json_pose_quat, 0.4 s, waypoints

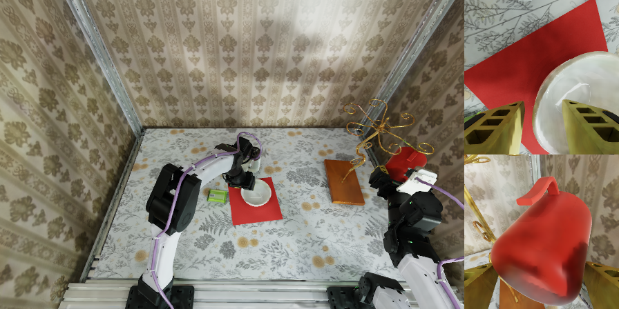R 302 -415 257, 91 -40 -7, -40 -91 -6, 82. L 374 41 56, 7 -30 -95, -33 -91 26, 36. Camera -70 77 811, 63 2 -78, 1 -100 -1
{"right": {"position": [0.302, -0.415, 0.257], "rotation": [0.118, 0.711, -0.173, 0.671], "gripper": 0.082}, "left": {"position": [0.374, 0.041, 0.056], "rotation": [0.142, 0.975, -0.160, 0.062], "gripper": 0.036}}

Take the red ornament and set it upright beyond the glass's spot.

{"right": {"position": [0.252, -0.375, 0.247], "rotation": [0.122, 0.691, 0.061, 0.710], "gripper": 0.072}, "left": {"position": [0.354, 0.001, 0.186], "rotation": [0.313, 0.945, -0.082, 0.056], "gripper": 0.045}}
